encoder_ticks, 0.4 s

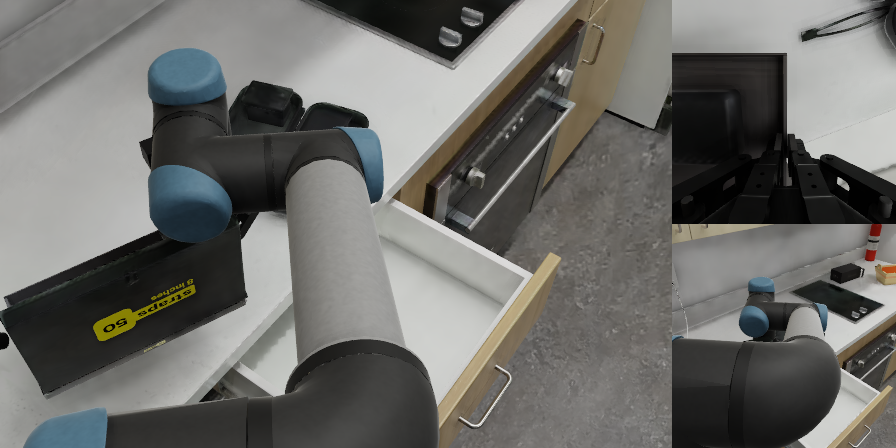R joints -176 -81 99 -108 -90 -25, 526 172 115, -1 -1 -100, 49 -87 0, 4. Camera -118 38 952, 64 -1 -77, -2 -100 0
47,1128,3179,819,1022,1764,4

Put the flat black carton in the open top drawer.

47,1121,3174,826,1022,1764,0
